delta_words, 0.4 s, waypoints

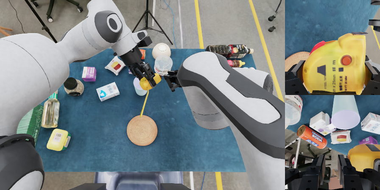R 108 543 302, -49 71 51, -72 0 -70, 18. L 24 578 287, 49 71 -50, 50 -71 -50, 67. Camera 825, 0 93 38, 100 0 0

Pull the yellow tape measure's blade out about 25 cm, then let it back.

R right 37 up 69 near 43 tipaway 0 close 1 L left 14 down 30 near 86 tipaway 13 tipleft 12 close 40
